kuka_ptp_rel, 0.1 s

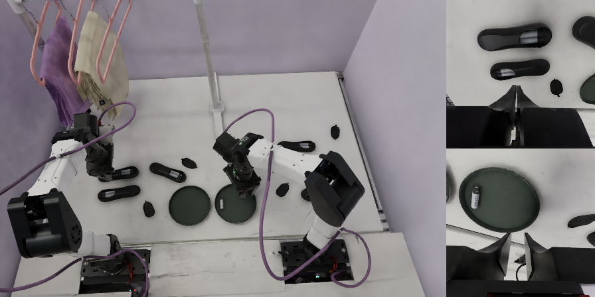R joints 45 97 67 -58 0 19, 183 -106 70, 3 2 -100, 43 -90 -1, 21. L joints 6 83 60 -55 1 4, 256 333 101, 22 0 -98, 2 -100 1, 3. Camera -166 -26 967, 50 -1 -86, -5 -100 -1

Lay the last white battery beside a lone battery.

R: PTP_REL {A1 2.56, A2 1.40, A3 1.02, A4 0.58, A5 1.25, A6 5.94}
R: GRIP(21.8)
L: GRIP(3.4)
